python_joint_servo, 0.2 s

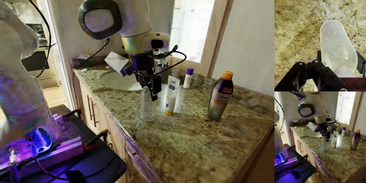R joints -36 -19 -3 -164 13 160 -32, 326 -253 105, 25 -9 -96, 34 94 0, 59. Camera -17 -506 327, 66 61 -45, 68 -73 2
arm.servo_j([-0.630, -0.333, -0.044, -2.868, 0.229, 2.791, -0.552])
arm.gripper.move(0.059)

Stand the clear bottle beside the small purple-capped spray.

arm.servo_j([-0.630, -0.404, 0.051, -2.808, 0.199, 2.660, -0.427])
arm.gripper.move(0.020)
